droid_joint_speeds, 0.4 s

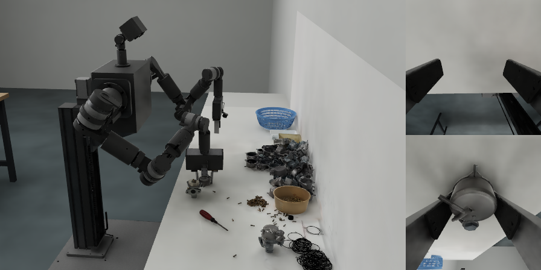R joints 144 -95 28 79 55 -92 -26, 355 -67 19, -3 31 -95, -100 -9 0, 54. L joints -121 -78 113 -115 -33 135 -38, 376 404 95, 0 -1 -100, -1 -100 1, 86. Camera 527 -1775 853, -10 93 -34, 99 10 0

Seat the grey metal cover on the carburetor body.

[0.00, 0.00, 0.00, 0.00, 0.00, 0.00, 0.00, 0.85, 0.00, 0.00, 0.00, 0.00, 0.00, 0.00, 0.00, 0.00]
